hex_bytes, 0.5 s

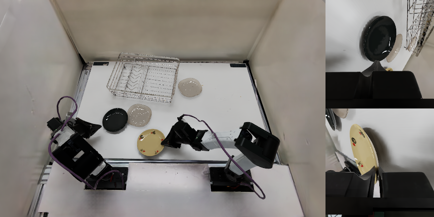R -1 902 329, -63 69 35, 70 70 -12, 5. L -351 861 405, 30 64 71, 40 -76 51, 0. Camera 943, -1 86 51, 100 1 0

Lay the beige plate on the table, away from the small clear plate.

7E887E86D7FE7FA812FFF800800800800800800FFF
